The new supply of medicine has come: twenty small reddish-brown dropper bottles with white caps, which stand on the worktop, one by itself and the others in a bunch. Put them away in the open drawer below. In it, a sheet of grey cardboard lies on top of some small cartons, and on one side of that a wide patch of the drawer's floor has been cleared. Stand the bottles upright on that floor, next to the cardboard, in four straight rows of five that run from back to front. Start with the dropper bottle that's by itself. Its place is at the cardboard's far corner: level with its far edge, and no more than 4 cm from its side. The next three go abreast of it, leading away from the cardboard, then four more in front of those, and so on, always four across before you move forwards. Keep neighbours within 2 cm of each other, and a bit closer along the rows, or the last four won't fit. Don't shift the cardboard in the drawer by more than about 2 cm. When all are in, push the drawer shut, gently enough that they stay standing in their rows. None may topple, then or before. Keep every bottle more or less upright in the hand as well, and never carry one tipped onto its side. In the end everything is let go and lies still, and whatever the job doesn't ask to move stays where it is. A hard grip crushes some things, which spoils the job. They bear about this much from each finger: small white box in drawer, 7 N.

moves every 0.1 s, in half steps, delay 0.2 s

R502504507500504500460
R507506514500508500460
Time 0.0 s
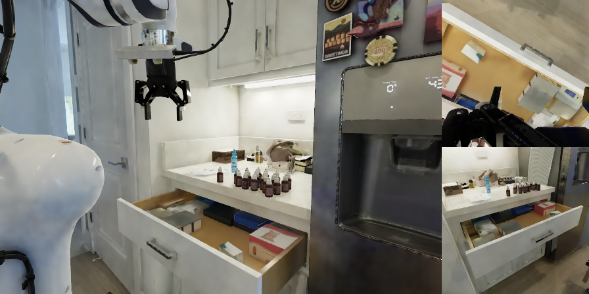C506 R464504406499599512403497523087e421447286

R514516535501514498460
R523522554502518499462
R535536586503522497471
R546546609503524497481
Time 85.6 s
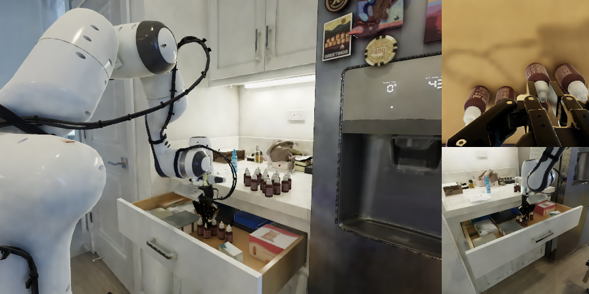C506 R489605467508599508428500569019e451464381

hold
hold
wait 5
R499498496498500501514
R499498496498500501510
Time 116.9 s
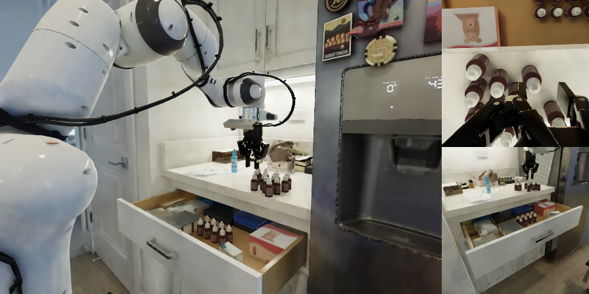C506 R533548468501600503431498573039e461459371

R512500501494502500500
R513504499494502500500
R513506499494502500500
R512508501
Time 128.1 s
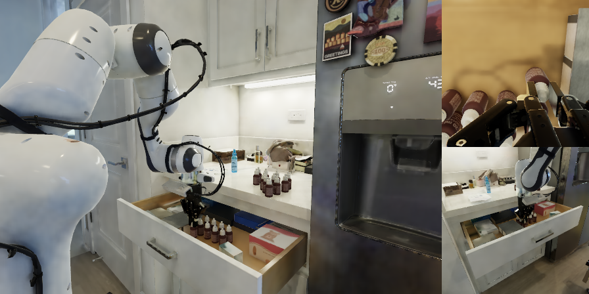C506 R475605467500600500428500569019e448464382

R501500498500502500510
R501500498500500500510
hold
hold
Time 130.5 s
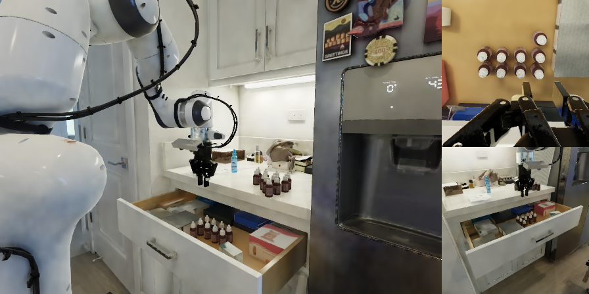C506 R490559467502600502425500567029e447449364

R653438476495474503500
R658454482495472505500
R658472490495472505500
R656486498496472507500
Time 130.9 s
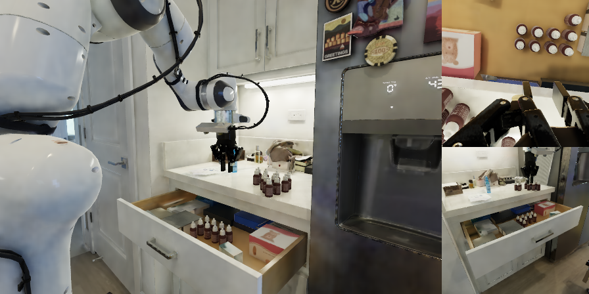C506 R515547462503600502419501559029e453450362

R637498505496474507500
R620506509497476510500
R581516515497482510500
R551522518499484510500
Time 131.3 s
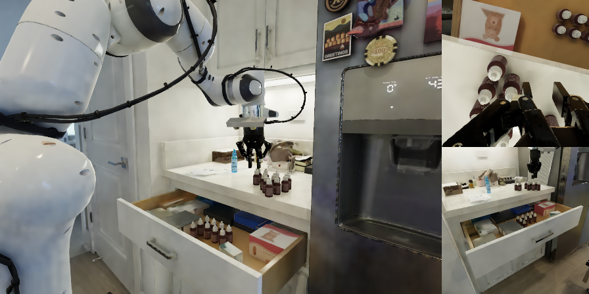C506 R539545458504600500413503550029e461455366

R520516520500488508500
R501508519500492508500
R490498516500494508500
R486494513500494508500
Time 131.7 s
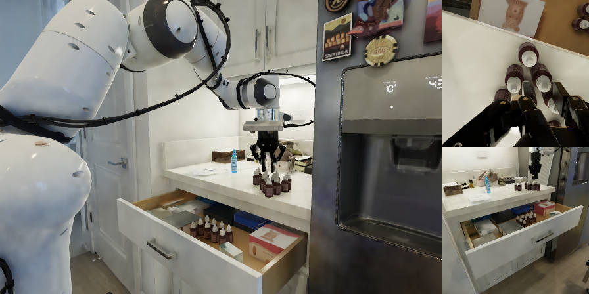C506 R547549458504600500411503546029e466460369

R485492510502494509500
R485494510502494509500
R487498509500496506500
R494500507
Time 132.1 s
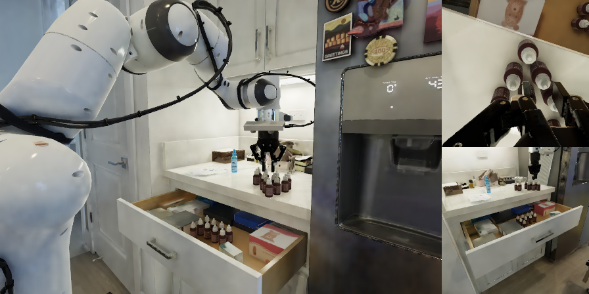C506 R546548459502600500411501545029e467461370

R497502503
hold
hold
hold
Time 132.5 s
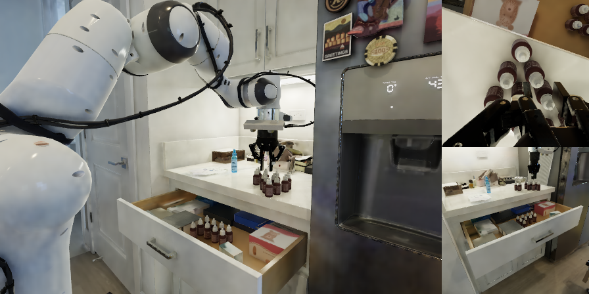C506 R545548460500600500410500544029e467462371

hold
hold
hold
R501512498
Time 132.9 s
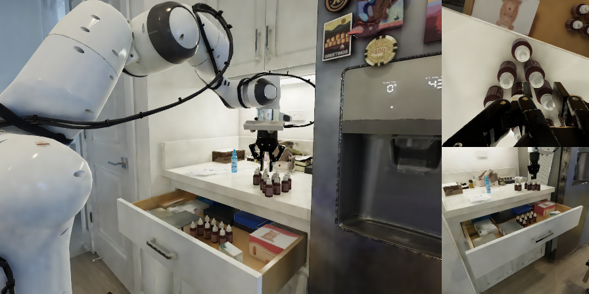C506 R545548460500600500410500544029e467463371

R500526500
R500536500
R500544500
R502542501
R503536503
R503530503
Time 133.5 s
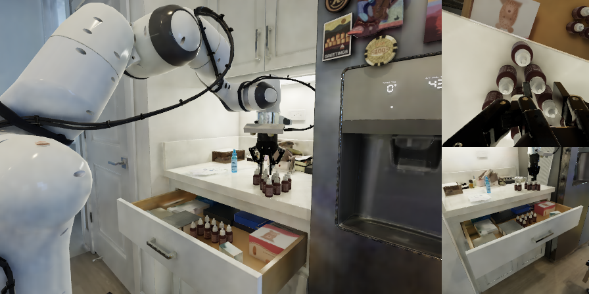C506 R545553460499600498410500544029e468464372

R503524503
R501518502
R501512502
R501508502
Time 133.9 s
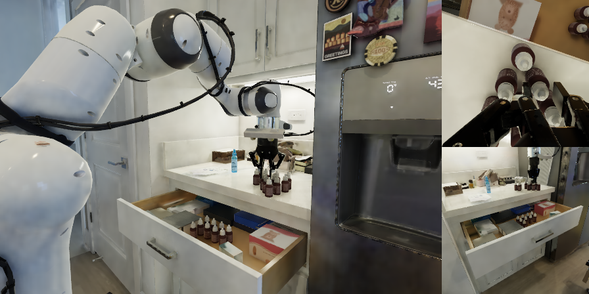C506 R545556460499600498410500544029e468465373

R501508502
R501506504
R499506502
hold
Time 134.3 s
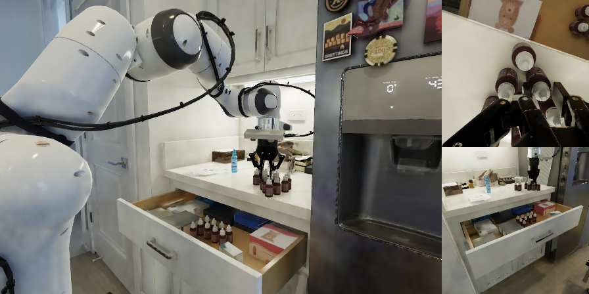C506 R546557460500600499410500544029e468465373

R496498499
R494494498
R495492497
R495492497
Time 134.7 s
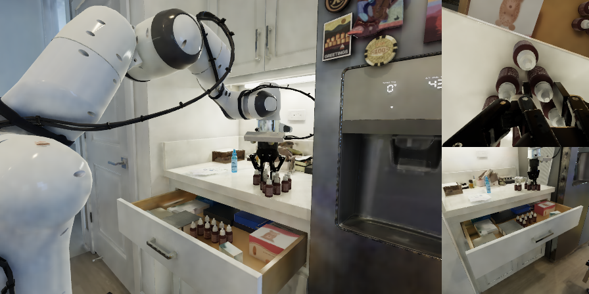C506 R546558460500600500410501544029e468464373

R497496497
hold
hold
hold
